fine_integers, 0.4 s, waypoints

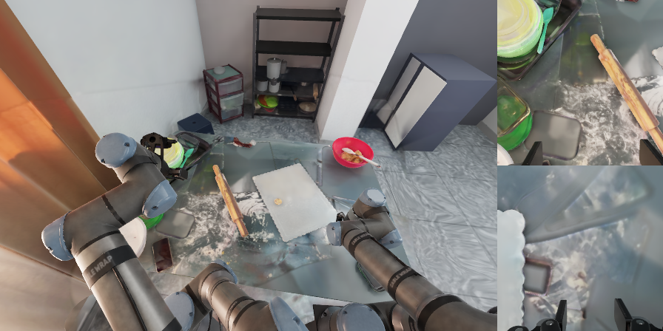R 350 -367 79, 0 0 -100, -89 -46 0, 48. L 373 350 426, 47 2 -88, 1 -100 -1, 87. Camera -71 48 992, 67 4 -74, 5 -100 0
35033,-36696,7924,26772,-16375,44,4756,37259,35020,42648,-30345,-79,-7536,8747

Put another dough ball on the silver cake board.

24015,-51188,5708,25881,-17747,33,4789,37259,35022,42652,-30344,-79,-7536,8749
